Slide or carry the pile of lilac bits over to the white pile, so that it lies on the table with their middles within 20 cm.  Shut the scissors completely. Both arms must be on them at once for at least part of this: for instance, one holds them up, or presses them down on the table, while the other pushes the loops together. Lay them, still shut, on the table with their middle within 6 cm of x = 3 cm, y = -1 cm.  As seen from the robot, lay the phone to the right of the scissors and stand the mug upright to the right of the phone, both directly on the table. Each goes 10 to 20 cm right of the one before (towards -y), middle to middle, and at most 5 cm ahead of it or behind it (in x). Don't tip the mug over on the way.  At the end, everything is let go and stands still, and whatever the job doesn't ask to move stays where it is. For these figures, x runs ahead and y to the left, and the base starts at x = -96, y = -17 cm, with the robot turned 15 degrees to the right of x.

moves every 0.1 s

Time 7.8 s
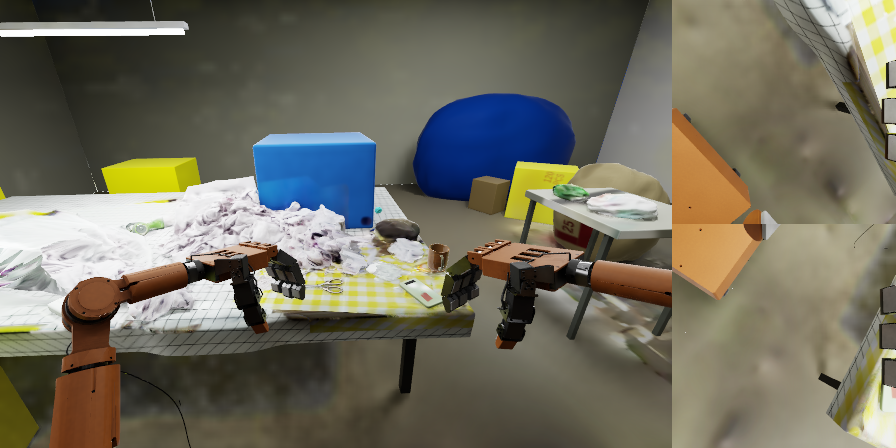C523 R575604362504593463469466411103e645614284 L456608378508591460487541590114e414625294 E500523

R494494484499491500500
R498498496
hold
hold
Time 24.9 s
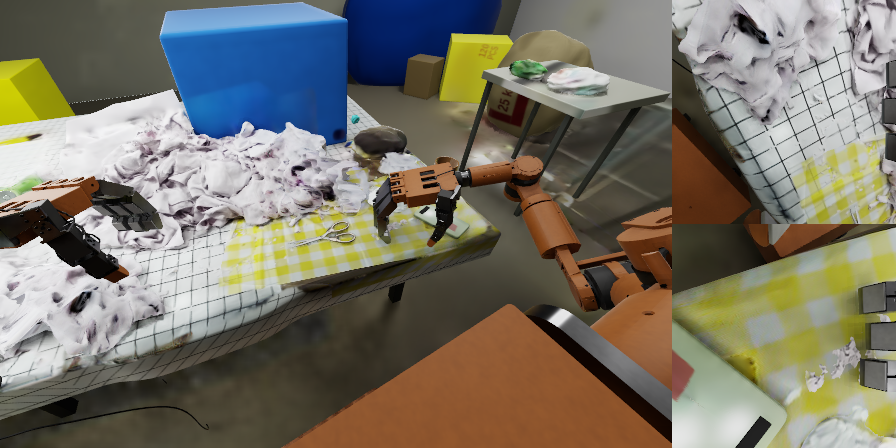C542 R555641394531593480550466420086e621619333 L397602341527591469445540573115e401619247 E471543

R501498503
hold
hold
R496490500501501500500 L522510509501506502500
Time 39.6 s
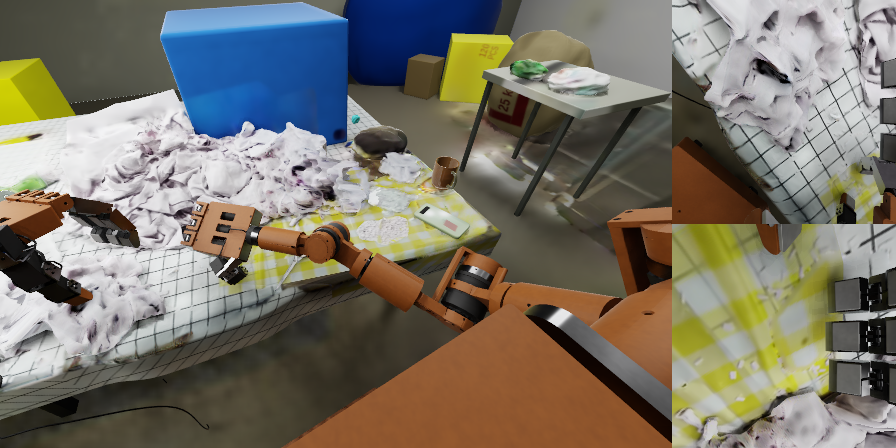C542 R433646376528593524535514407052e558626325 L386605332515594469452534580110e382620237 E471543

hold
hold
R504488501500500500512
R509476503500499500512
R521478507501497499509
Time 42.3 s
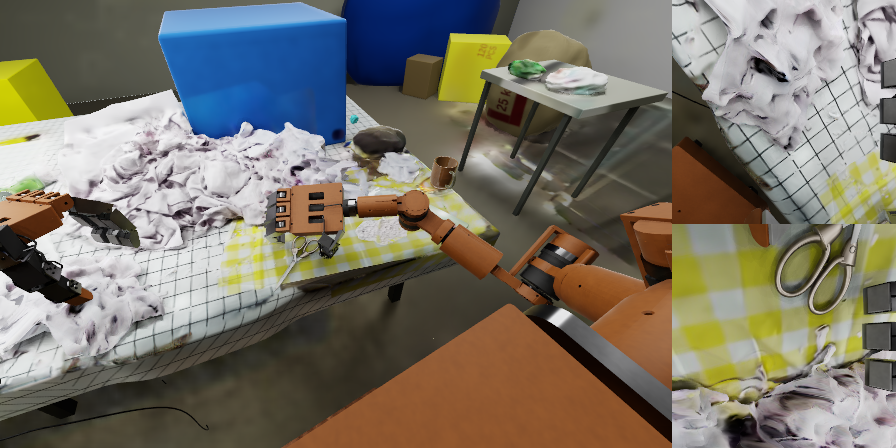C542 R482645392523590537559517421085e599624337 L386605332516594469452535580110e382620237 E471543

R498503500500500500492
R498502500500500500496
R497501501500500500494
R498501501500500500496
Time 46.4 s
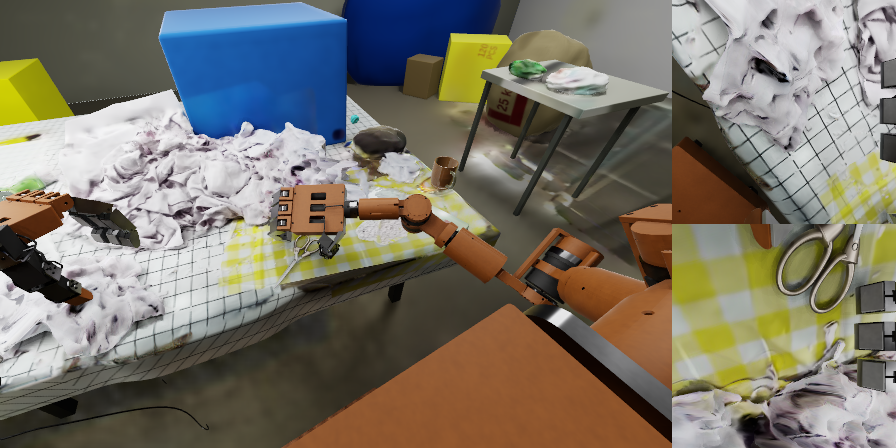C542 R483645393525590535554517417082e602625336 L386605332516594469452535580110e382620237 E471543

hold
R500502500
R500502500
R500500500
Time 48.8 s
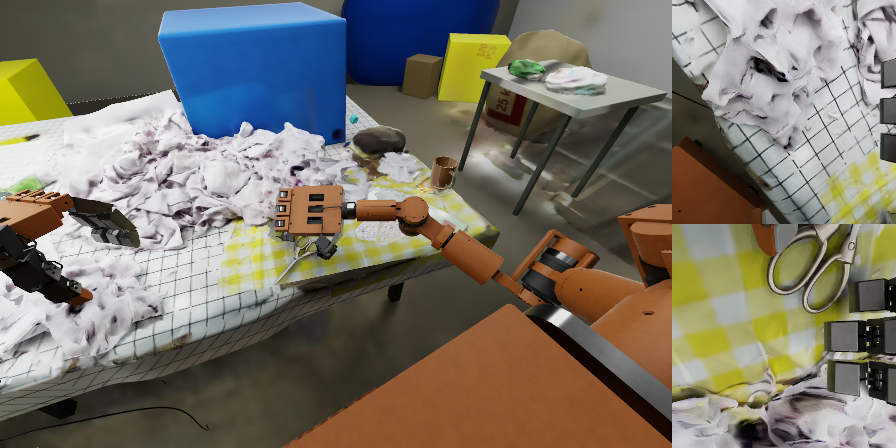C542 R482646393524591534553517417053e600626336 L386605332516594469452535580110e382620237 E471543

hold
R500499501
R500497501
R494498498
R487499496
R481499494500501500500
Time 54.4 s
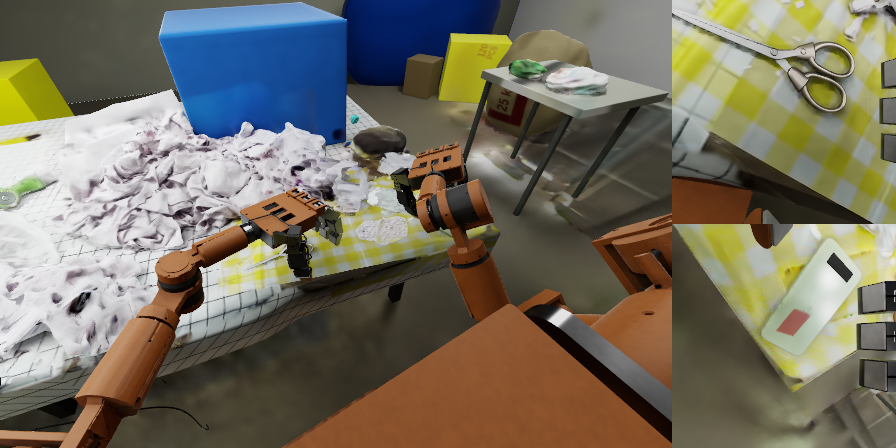C542 R566631410517594470405507469084e582636314 L481639369494596472493527596110e421602260 E471543

R535508508504516498500
R534508508504515498500
R519504504502508499500
R505501501 Le494499501
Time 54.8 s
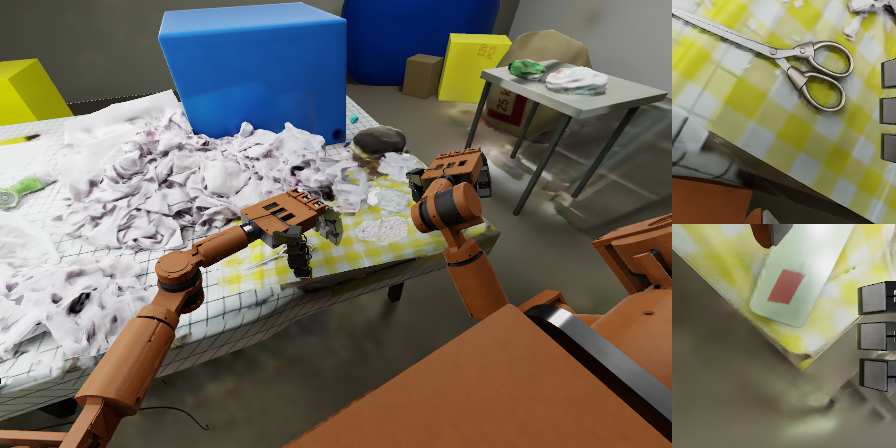C542 R577634412514595471402510485084e583636314 L481639369494596472493527596110e421602260 E471543

Le494499501
hold
hold
hold
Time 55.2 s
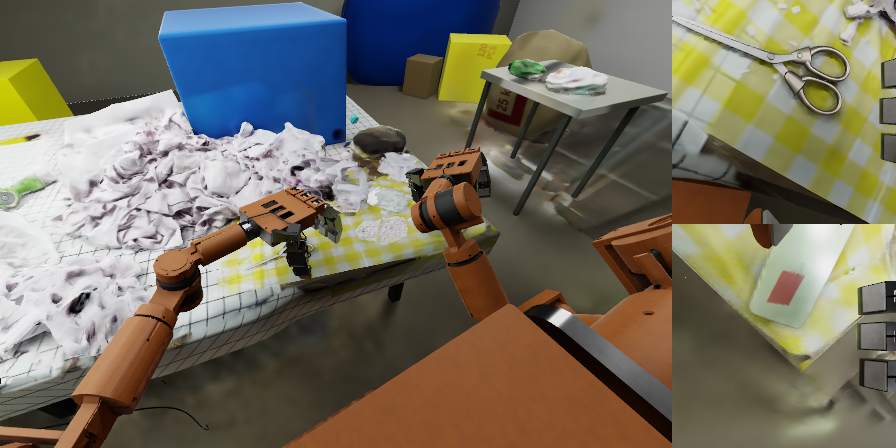C542 R577634412514595471402510485084e583636314 L480638370494596473493527596110e420602260 E471543

hold
L500500500
L500501500
L500502500
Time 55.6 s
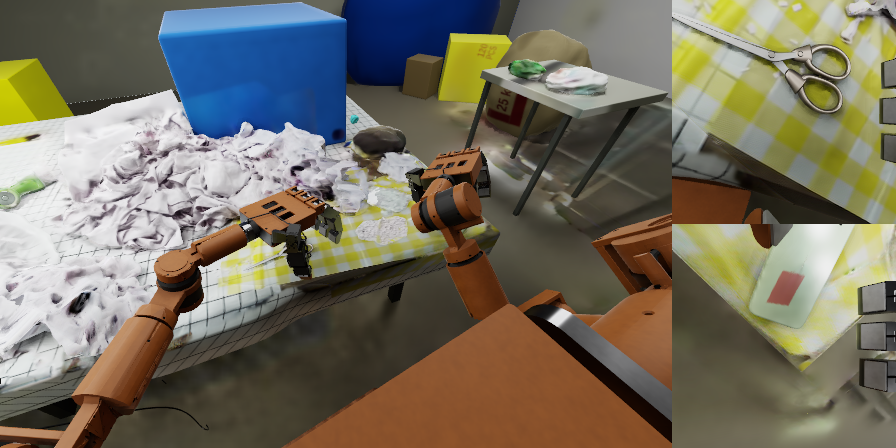C542 R577634412514595471402510485084e583636314 L481638370494596473493527596110e420602260 E471543

L500502500
L500502500
L500502500e492499501
Le490498501
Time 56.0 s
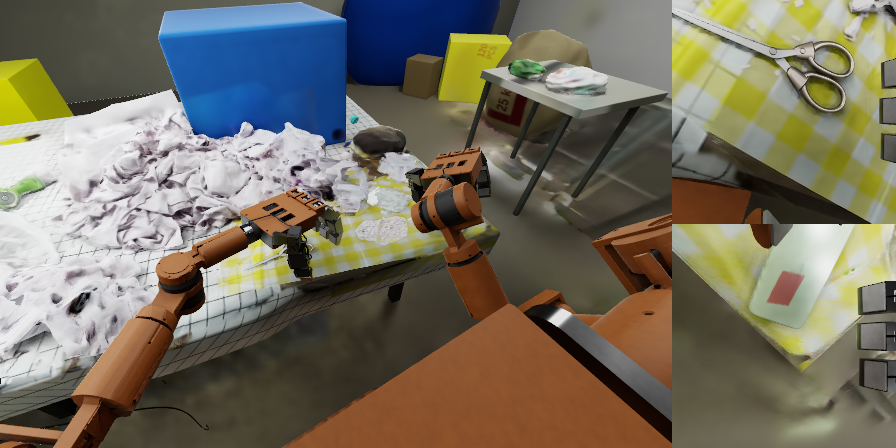C542 R577634412514595471402510485084e583636314 L481640369494596472493527596110e419602260 E471543

L499501501501500499500
L500502500
L501502499
L500502500
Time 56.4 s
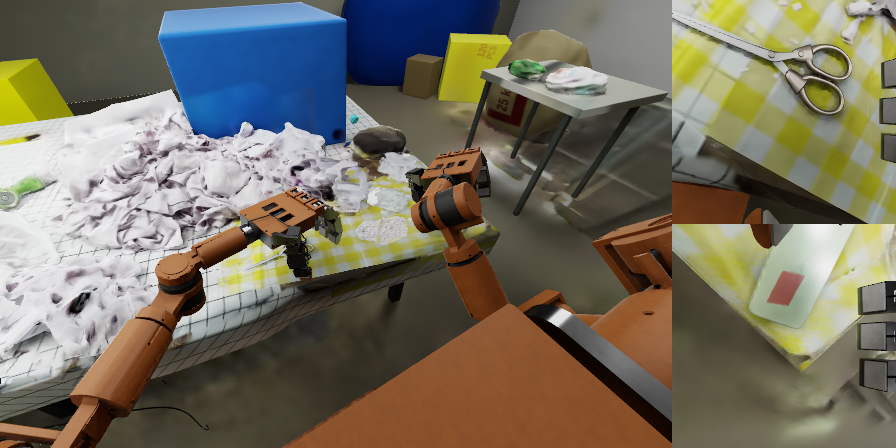C542 R577634412514595471402510485084e583636314 L480639370494596474493526596110e418602260 E471543

L500502500e495497502
L500502500e494497502
hold
L500501500
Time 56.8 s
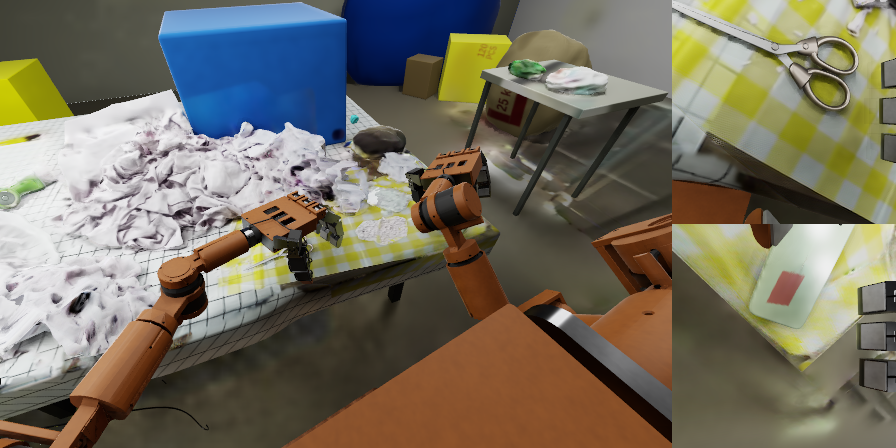C542 R577634412514595471402510485084e583636314 L481641369494596473494526596110e416602260 E471543

L500502500
L500502500
L500502500
L500502500
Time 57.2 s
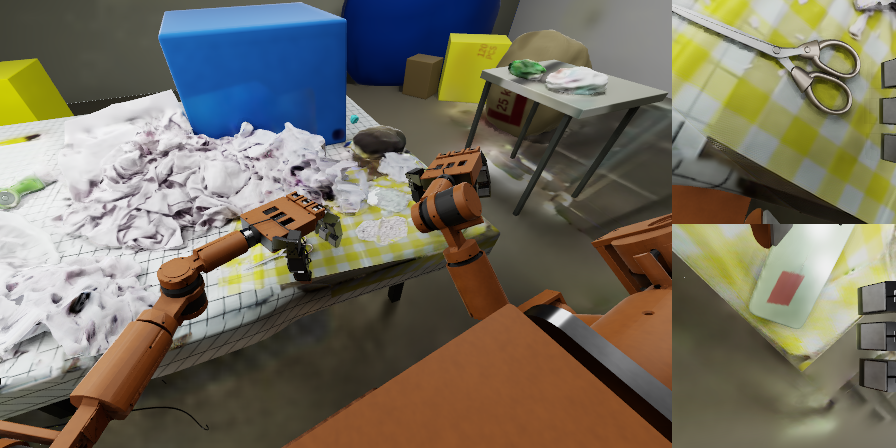C542 R577634412514595471402510485084e583636314 L480642370494596474493526596110e416602260 E471543

L501502500
Le494497501
L500501500e494497502
L500501500
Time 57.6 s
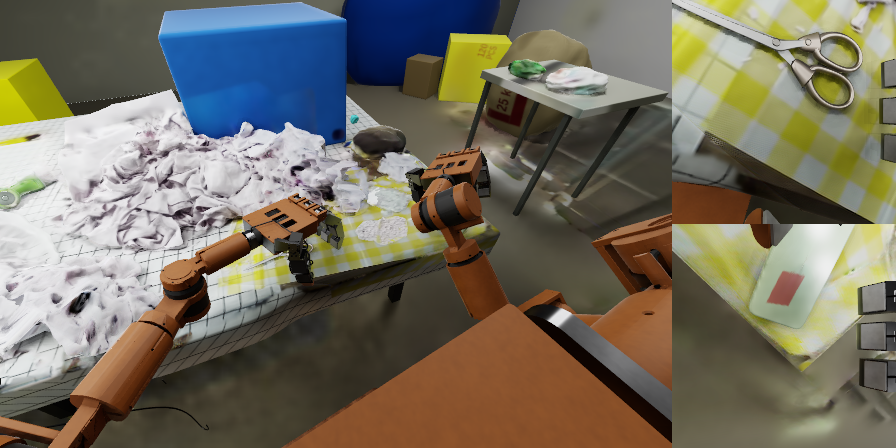C542 R577634412514595471402510485084e583636314 L481643369494596473494526596110e416601260 E471543

L499502500
L500503500
L500503500
hold
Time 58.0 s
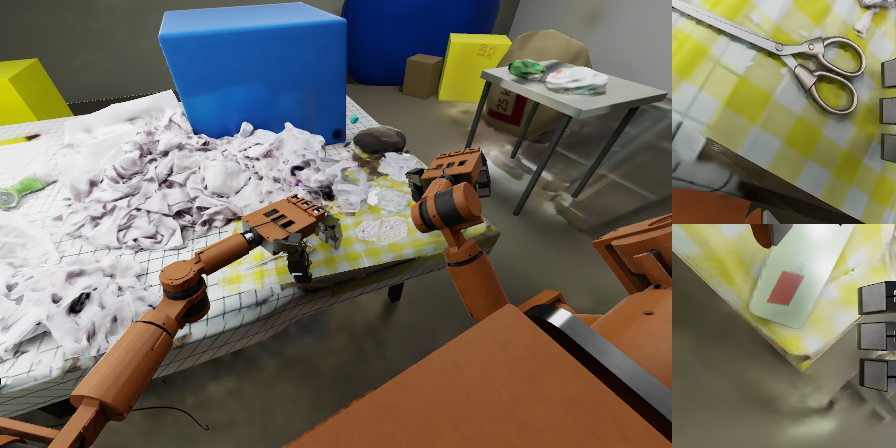C542 R577634412514595471402510485084e583636314 L480644370494596474493526596110e416601260 E471543

L499502500
L500503500
L500502500
L500502500e496497502
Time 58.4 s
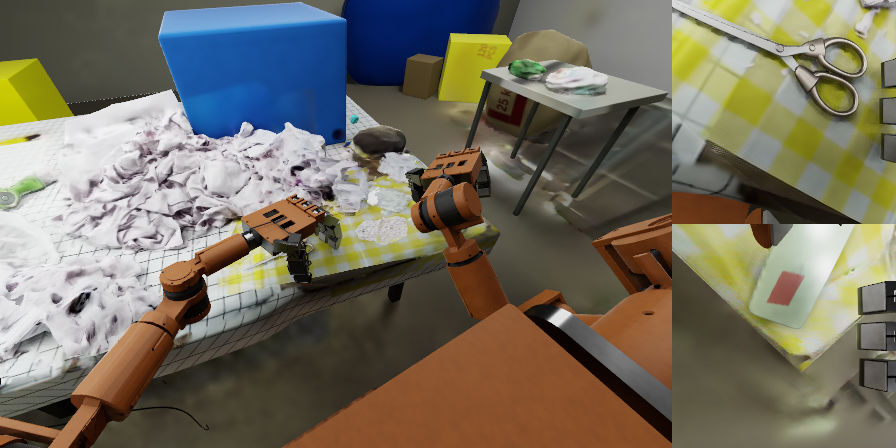C542 R577634412514595471402510485084e583636314 L480644370494596474493526596110e416601260 E471543

L500502500e496496502
L499501500
L499502500
L500503500
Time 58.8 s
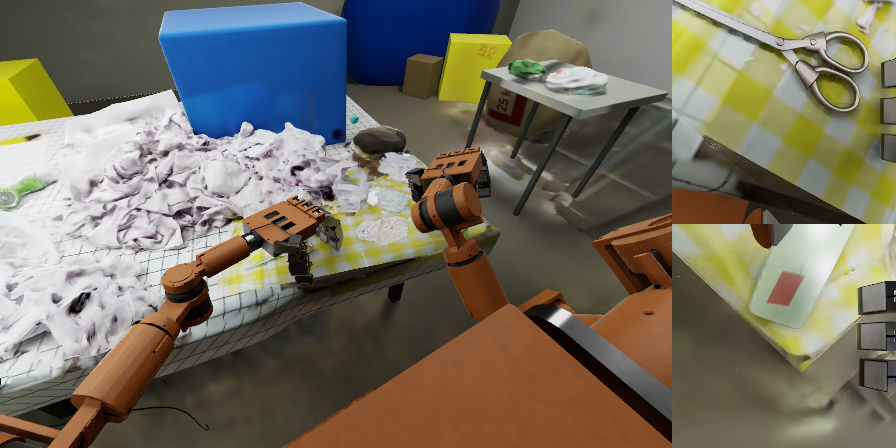C542 R577634412514595471402510485084e583636314 L481645370495596474494526596110e415601261 E471543

L500500500
L500500500
hold
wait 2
L495500499500502500500
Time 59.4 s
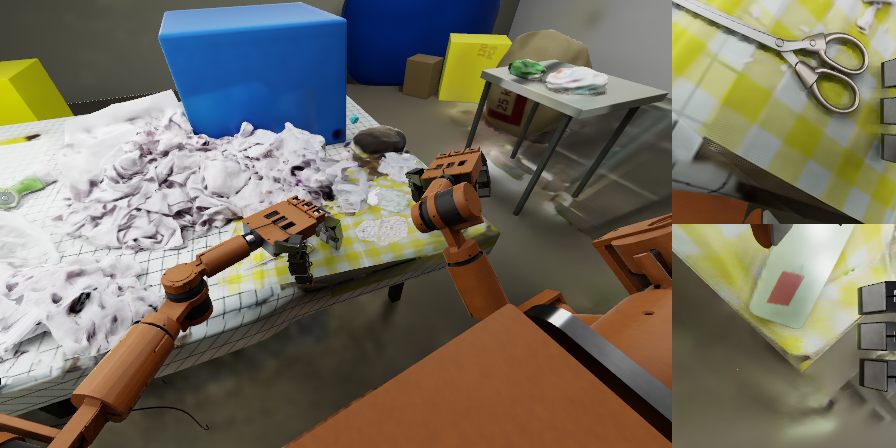C542 R577634412514595471402510485084e583636314 L481645370495596474494526596110e415601261 E471543

L489500498500504500500
L488500498500504500500
L488500498500504500500
L488499498500505500500
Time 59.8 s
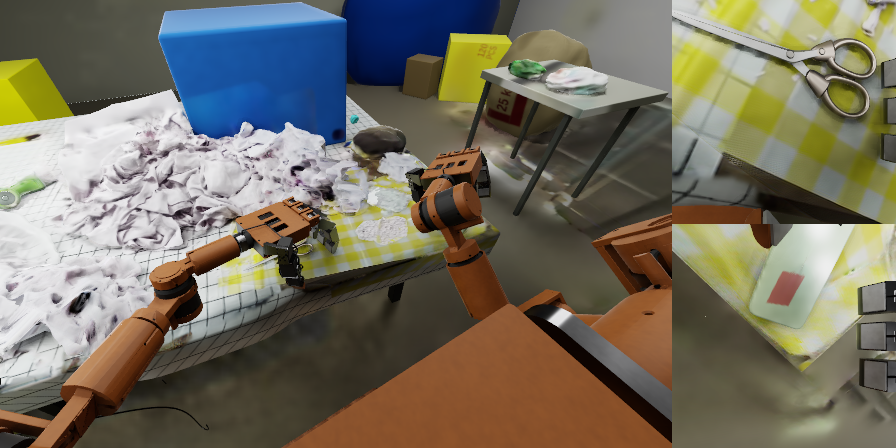C542 R577634412514595471402510485084e583636314 L476646368493596474501526597110e413598263 E471543

L488499498500504500500
L488500498500504500500
L488500497500504500500
L489499496
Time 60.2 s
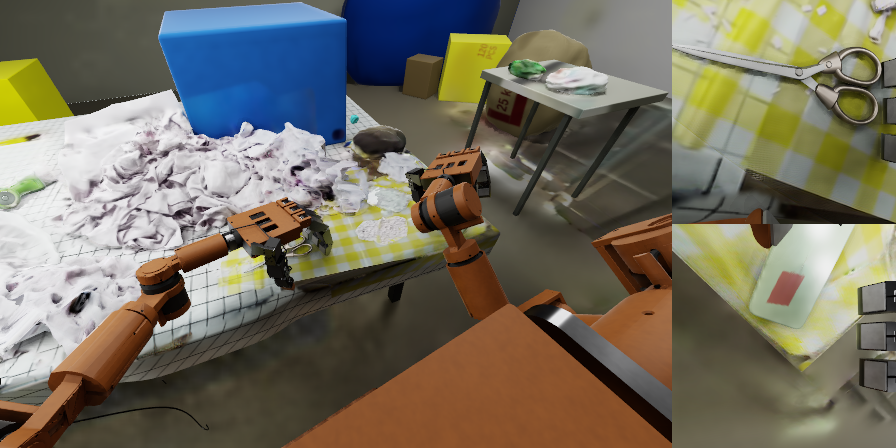C542 R577634412514595471402510485084e583636314 L470645368492596475505526596110e411594265 E471543

L488500496500502500500
L486500496500502500500e491498500
L486500494500502500500
L483501493500502500500
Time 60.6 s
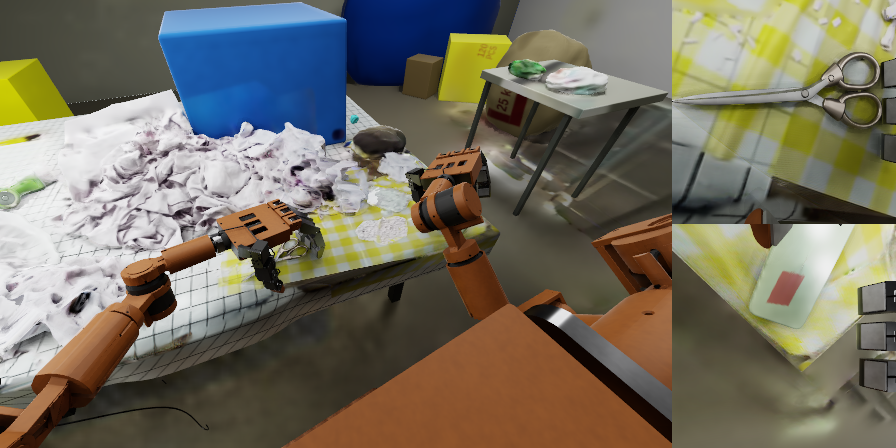C542 R577634412514595471402510485084e583636314 L464645366491596475508526596110e406595264 E471543

L482500492500502500500
L479500491500502500500
L477501490
L476501489500501500500
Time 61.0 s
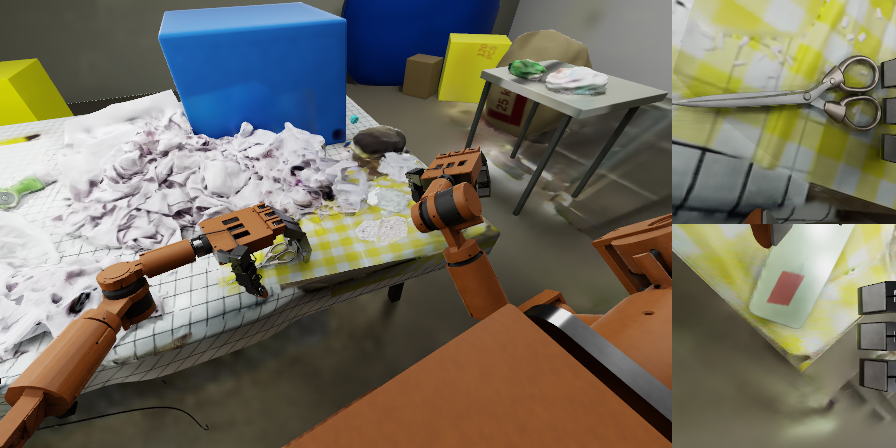C542 R577634412514595471402510485084e583636314 L455645362491596475510526596110e399598261 E471543

L475501489
L475500488500501500500
L475500487
L474501487
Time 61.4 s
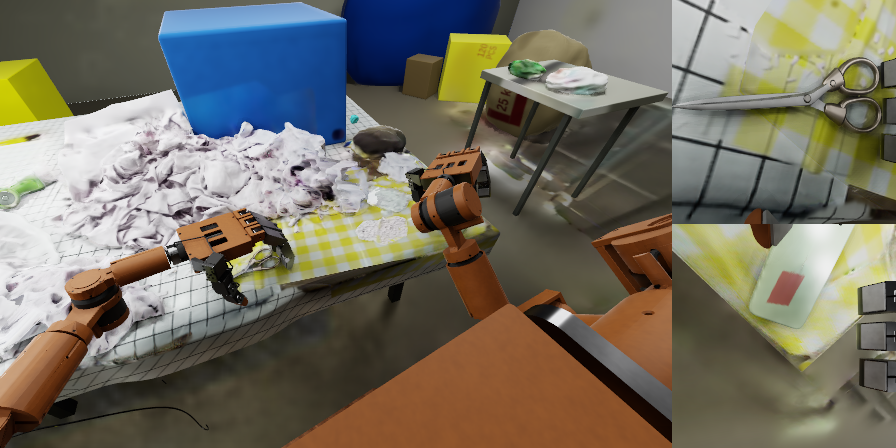C542 R577634412514595471402510485084e583636314 L444645357490596476511525596110e391602256 E471543

L473500487
L475500487
L476501487
L478500488
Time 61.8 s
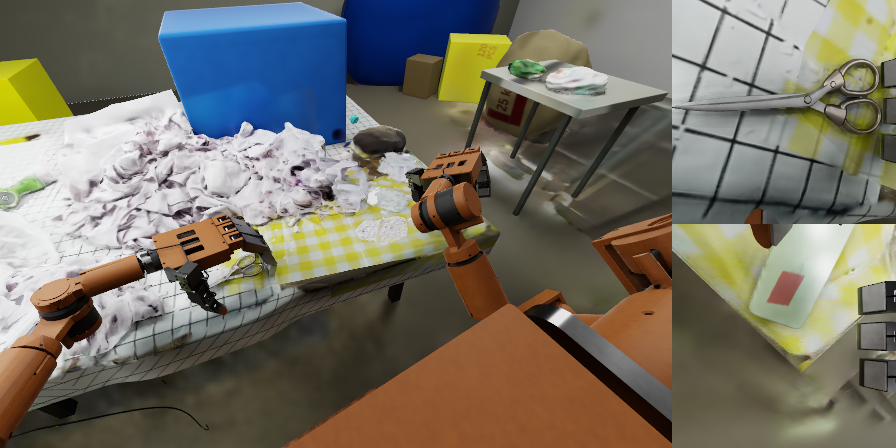C542 R577634412514595471402510485084e583636314 L434645351490597476511525596110e383605251 E471543

L479500489
L483500492
L486500493
L492500496
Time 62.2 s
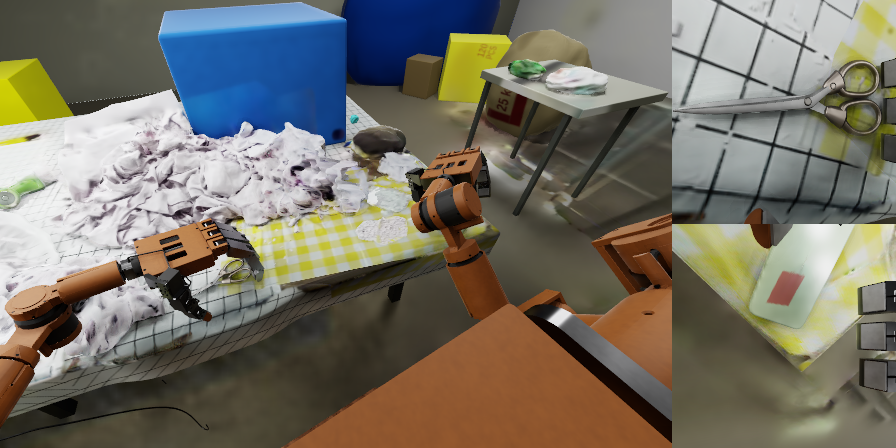C542 R577634412514595471402510485084e583636314 L427645348490596476511525596110e379606248 E471543

L498500499
hold
hold
L501494500
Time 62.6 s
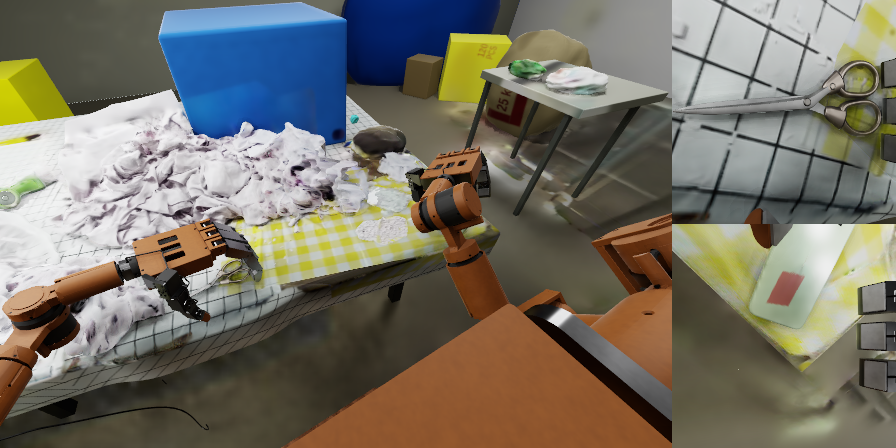C542 R577634412514595471402510485084e583636314 L427645348490596475511526596110e378606248 E471543

L502487501
L498479500
L494474497
L487469494
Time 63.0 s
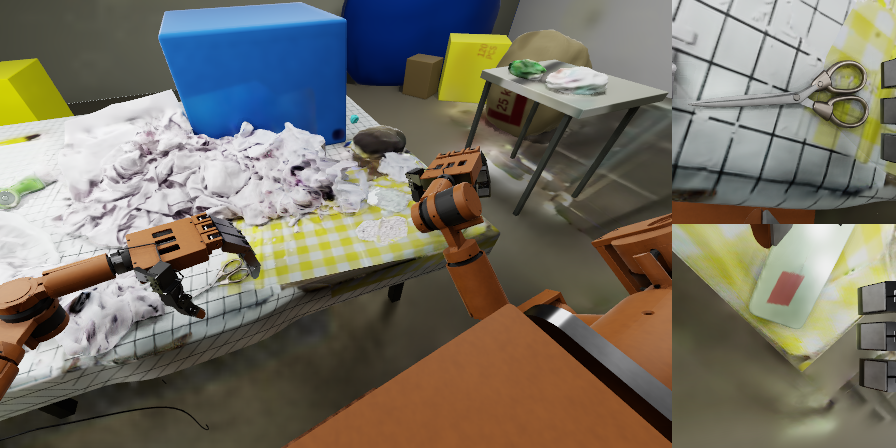C542 R577634412514595471402510485084e584636314 L426637346490596474512527596110e374604247 E471543

L481466492
R500509498 L474466488
R501519497 L469466486500498501500
R501521498500499500500 L466470485499495501500
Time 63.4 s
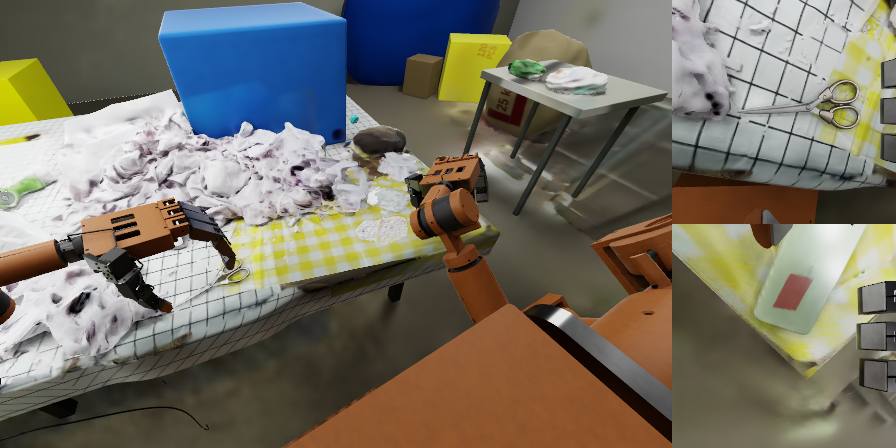C542 R577639412513595471402509484084e585637311 L415623340490596473510528596110e364600242 E471543

R501520498 L464473484499494500500
R501517499 L463477484499491500500
R501514500 L463481484498488500500
R501507500 L463483484498487500500e478500469
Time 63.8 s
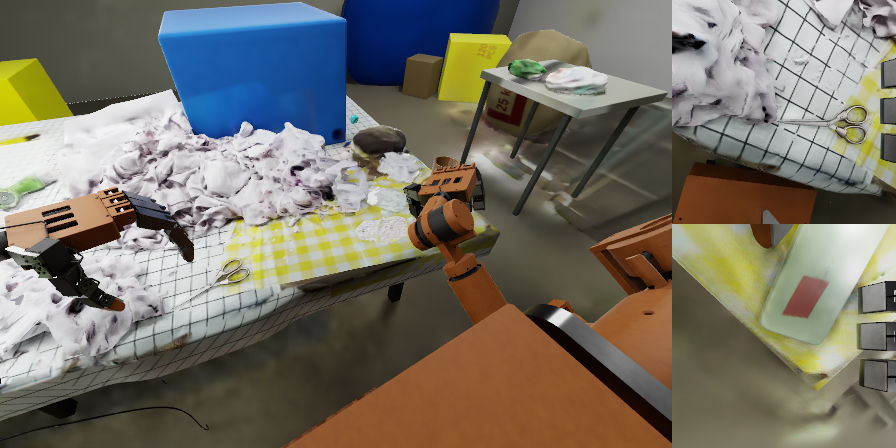C542 R577645411513595472402509484084e588638308 L401612335495596471498529596110e354597232 E471543

L463485483498486500500e480499468
L461486483497486500500
L463486483497486500500
L477492491499491500500
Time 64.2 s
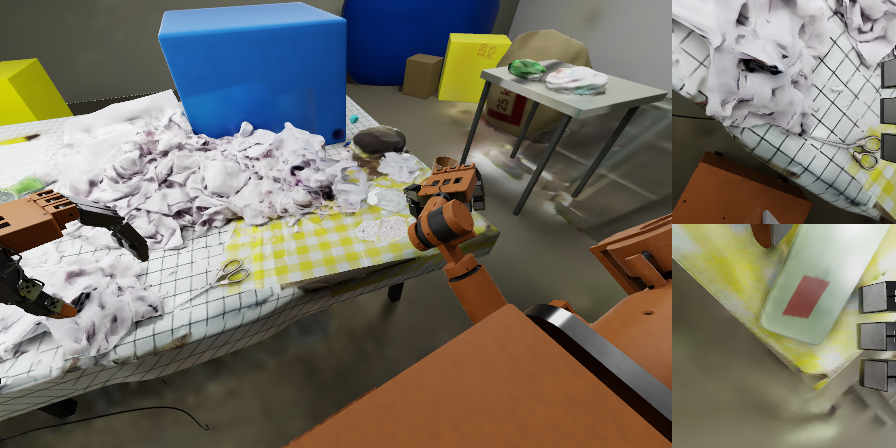C542 R577646411514595472402510484084e588638308 L384605327503594467477533592110e345594218 E471543

L494498499
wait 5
R500501500
hold
R500502500
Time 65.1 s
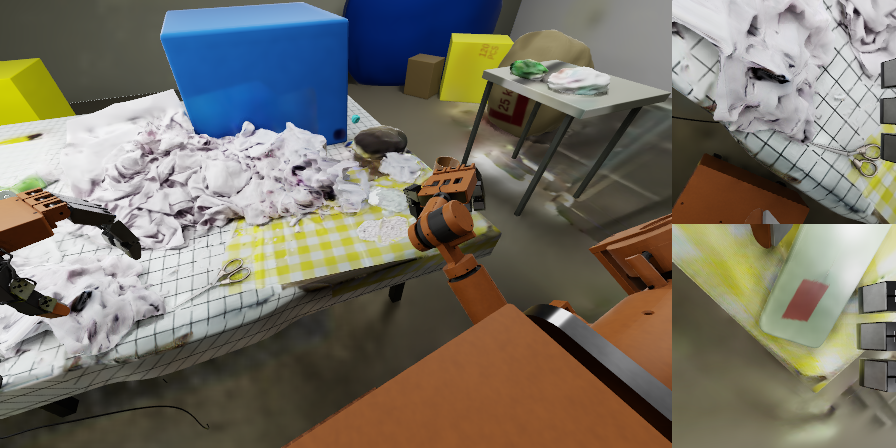C542 R577646411514595472402510484084e588638308 L383605327503594467476532591110e344594217 E471543

R500503500
R500500500
R500500500
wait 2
R500499500
hold
R500500500
R501500501
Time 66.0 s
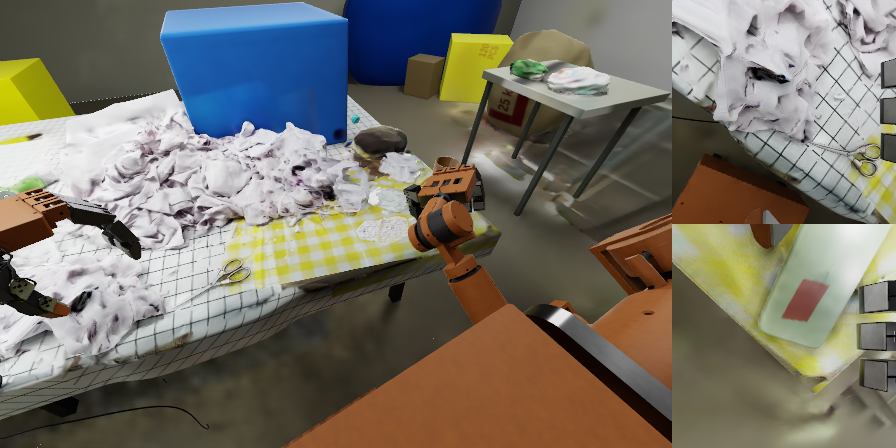C542 R577646412514595472402510484084e588638308 L383605327503594467476532591110e344594217 E471543

R502500501500500500492
R503501501500500500492
R502501501500500500496
R501500501500500500494
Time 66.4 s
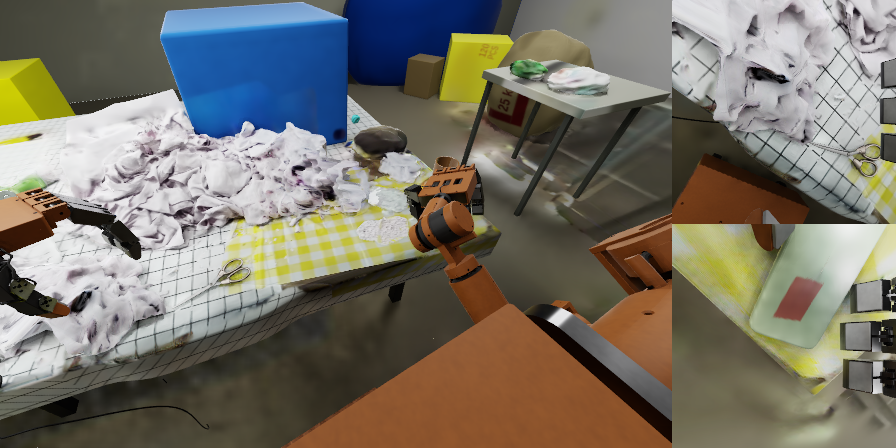C542 R577646412514595472402510483070e589638308 L383605327503594467476532591110e344594217 E471543

R501501501500500500493
R501501501500500500491
R501500500500500500492
R501500500500500500490
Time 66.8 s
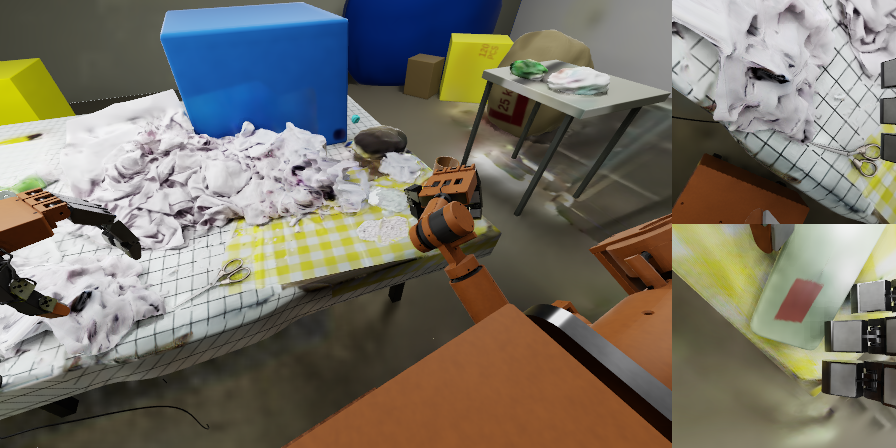C542 R577647413513595473402509483051e589638308 L383605327503594467476532591110e344594217 E471543

hold
hold
hold
hold
R500497499
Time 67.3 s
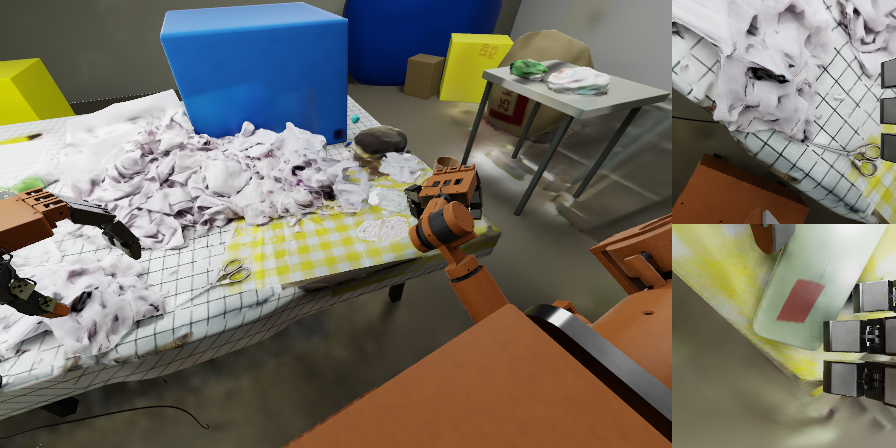C542 R577647413513595473402509483051e589638308 L383605327503594467476532591110e344594217 E471543

R500494499
R501492500
R500491501
R500494500
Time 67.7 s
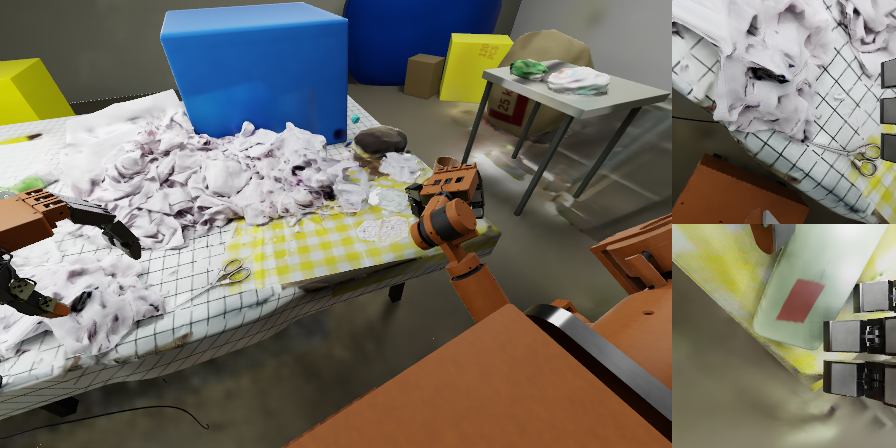C542 R578645412514595472402509483051e589638308 L383605327503594467476532591110e344594217 E471543

R500497500
hold
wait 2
R488492499499492500500
R476486497498485500500
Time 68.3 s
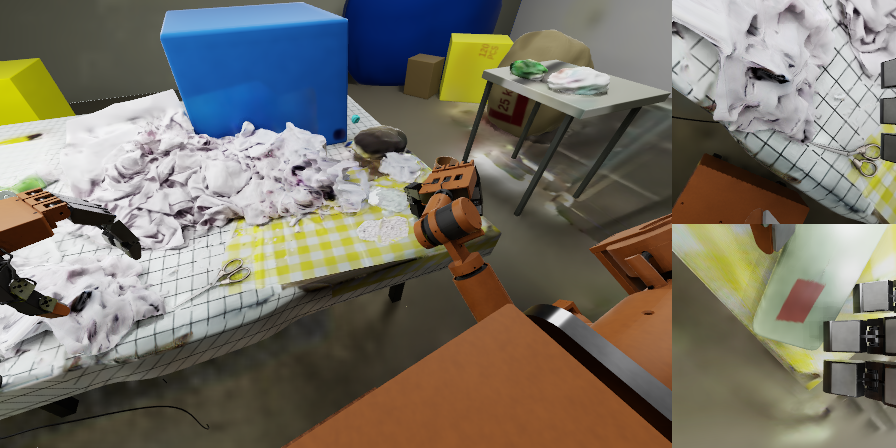C542 R575643411516594471403509476051e590638308 L383605327503594467476532591110e344594217 E471543

R472486497498483501500
R471487497498482501500
R472488497498482501500
R471490497497482501500
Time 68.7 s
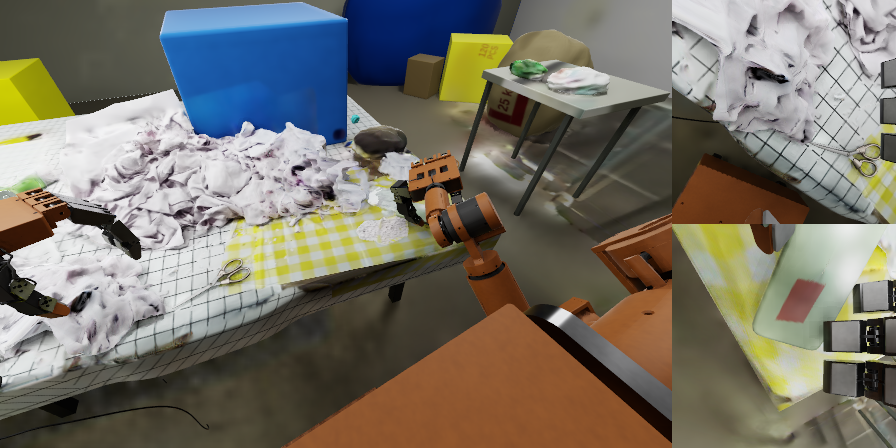C542 R562637410523594473413507451051e594637310 L383605327503594467476532591110e344594217 E471543

R471493496497483501500
R471495496498483501500
R471496496498482501500
R470497496498482500500
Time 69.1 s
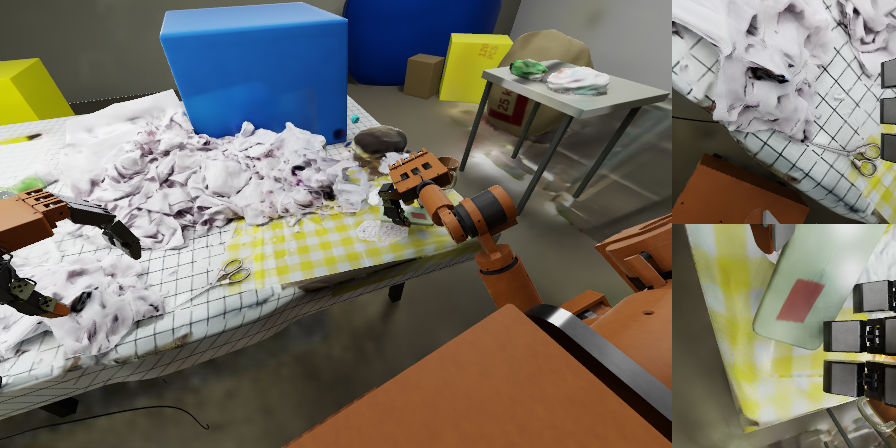C542 R550636408528593477429504430051e600636313 L383605327503594467476532591110e344594217 E471543

R471498496499482500500
R471498495499482500500
R470499494498483500500
R469499495498483500500
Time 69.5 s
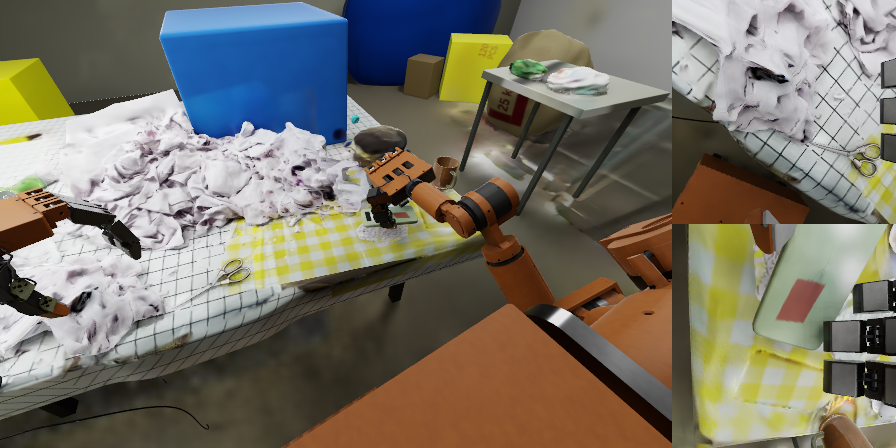C542 R537635406534593483450503414051e606633318 L383605327503594467476532591110e344594217 E471543

R469499495499482500500e516488519
R469499494499482500500e516487519
R469498494500482499500
R468499493500482500500
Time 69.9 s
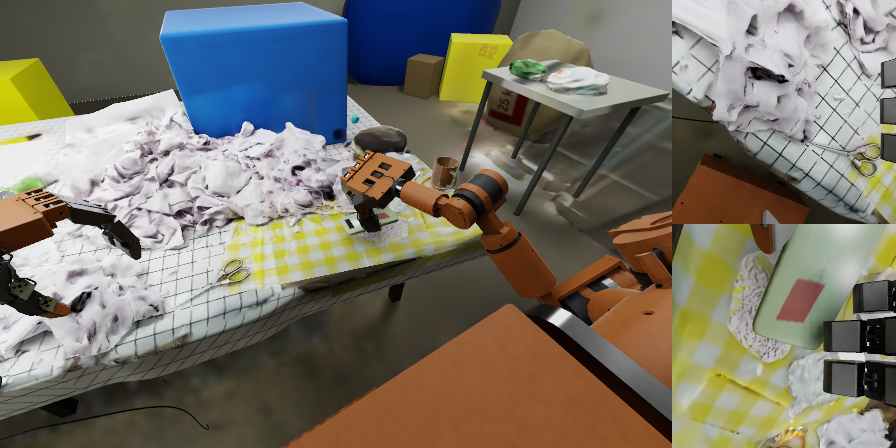C542 R524635404538592492475502403051e611628326 L383605327503594467476532591110e344594217 E471543

R467499492500483501500
R467499491499483501500
R466499491500482500500
R465498491500482501500
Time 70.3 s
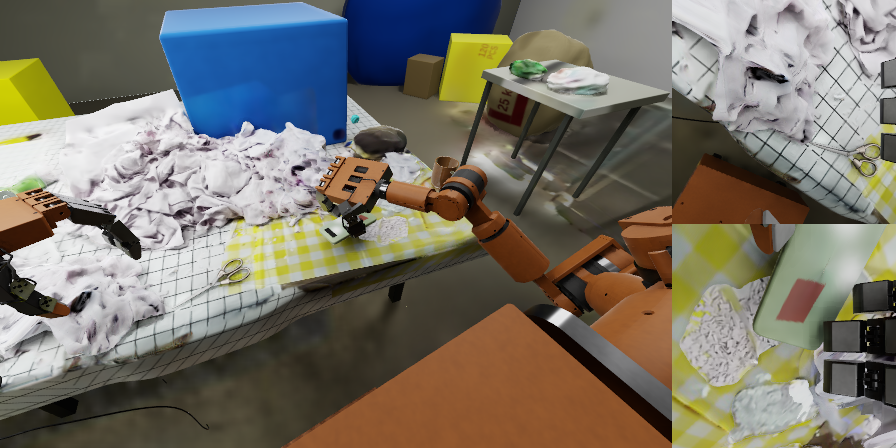C542 R511635400539592502498503400051e613624333 L383605327503594467476532591110e344594217 E471543

R464498489500482502500
R463499487500482502500
R463499488500483502500
R462499487500483503500e493485522
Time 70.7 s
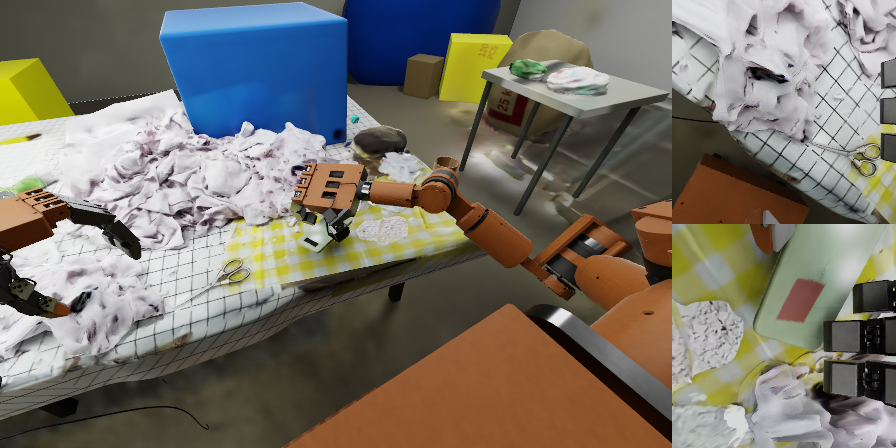C542 R494635395535592514528504404051e610619341 L383605327503594467476532591110e344594217 E471543

R461500485500483504500e490487520
R462501486500483503500
R463505486500484503500
R463506485499484504500
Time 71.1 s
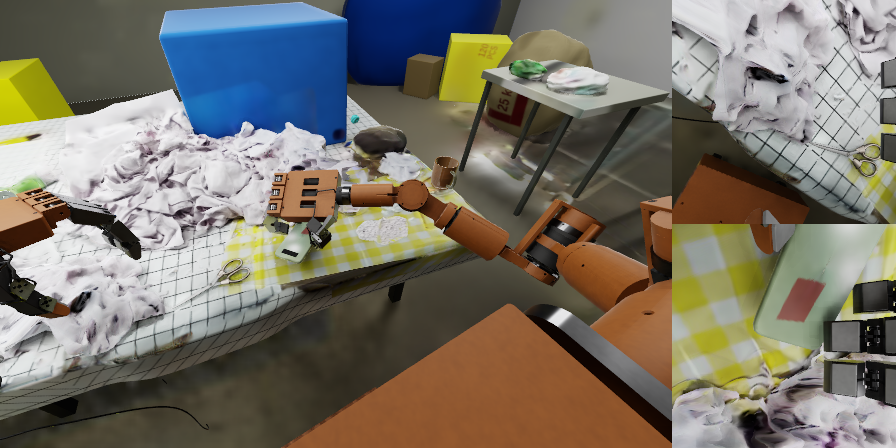C542 R478637390526593525550509414051e602616346 L383605327503594467476532591110e344594217 E471543

R466508485499486504500
R469510485498488503500
R477511488499490502500
R482512491498492502500e476509490
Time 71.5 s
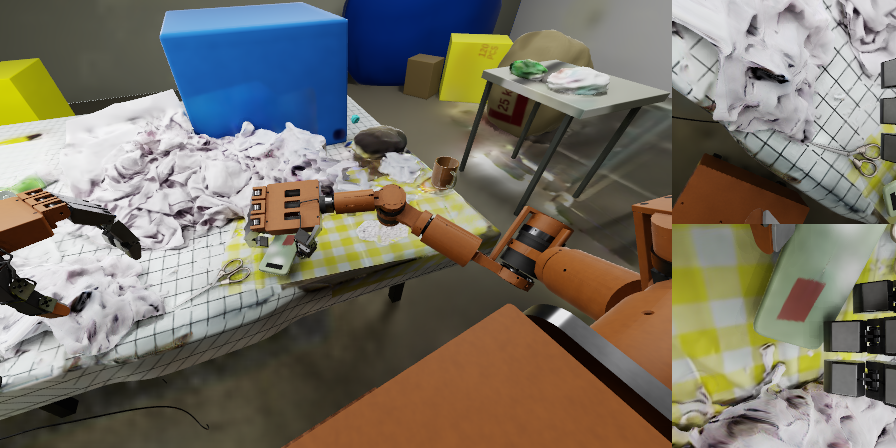C542 R467642386519594528564510424051e591619345 L383605327503594467476532591110e344594217 E471543

R488512493499495502500e482509490
R493512495499497501500
R497510497
R499508499
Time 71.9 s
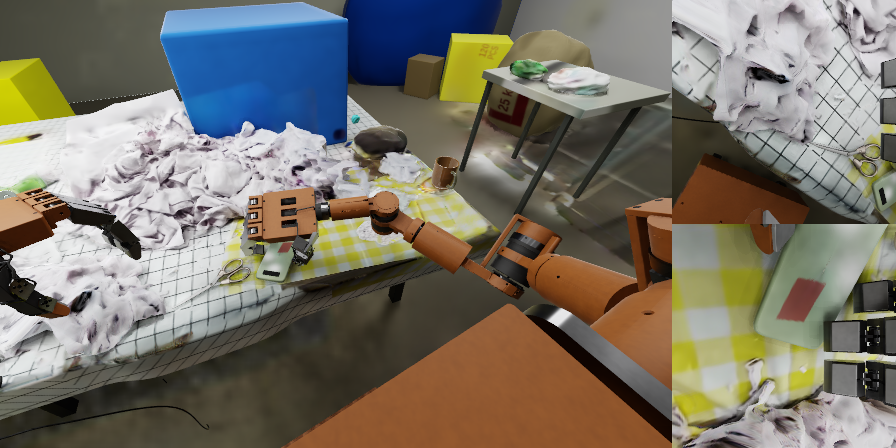C542 R464647384517595527567510426051e586622342 L383605327503594467476532591110e344594217 E471543

R500504500
hold
hold
hold
R500499500501500500517
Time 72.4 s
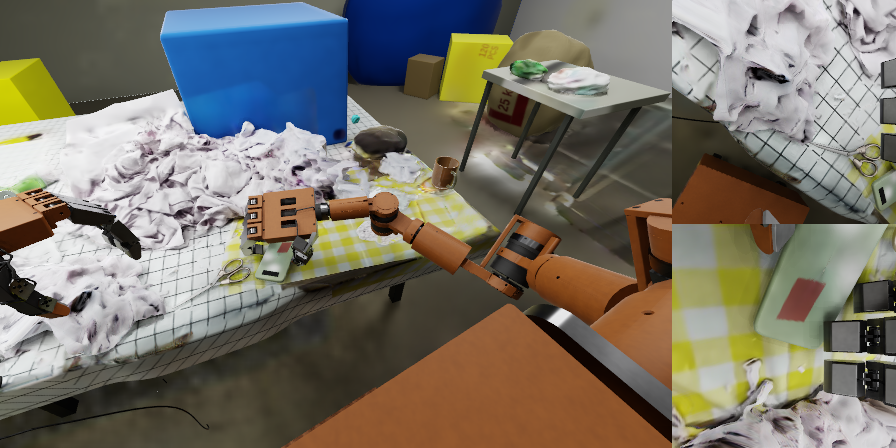C542 R464646384516595528567510426057e586622342 L383605327503594467476532591110e344594217 E471543

R500498500501500500517
R502498500500500500514
R503497499500500500511
R503494500500500500506
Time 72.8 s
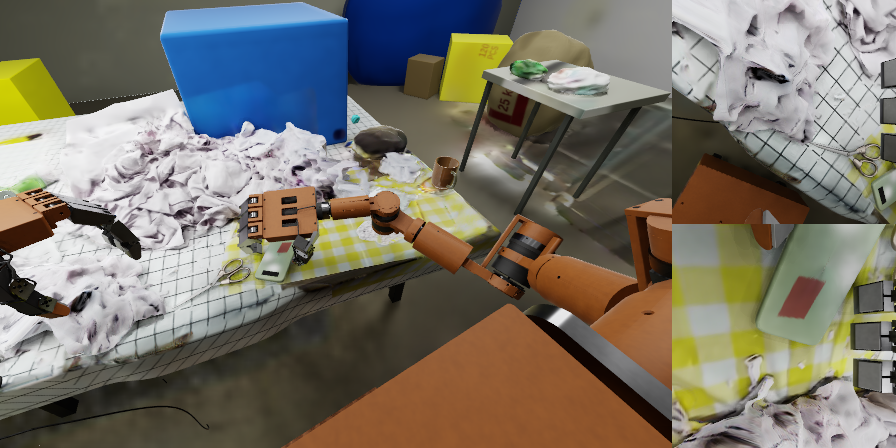C542 R465645384516595528567511426080e587622342 L383605327503594467476532591110e344594217 E471543

R501491500
R502485500
R504480501
R507474502
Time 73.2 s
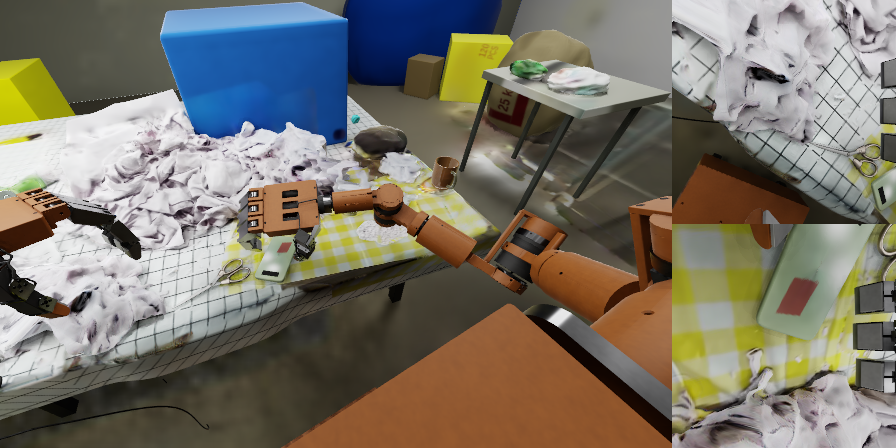C542 R466639384516595528567510426081e588620344 L383605327503594467476532591110e344594217 E471543

R510470503
R506482503e502497503
R502495502e497502498
hold
